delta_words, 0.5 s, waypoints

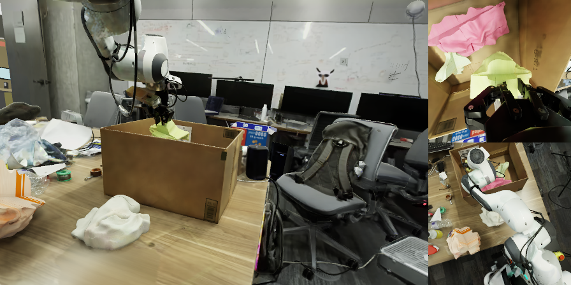R -209 169 883, 1 93 37, -85 -19 49, 28. Camera 436, 2 25 97, 100 -9 0

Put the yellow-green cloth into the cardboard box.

R right 3 down 85 away 10 tipnear 1 ccw 1 tipright 1 close 27
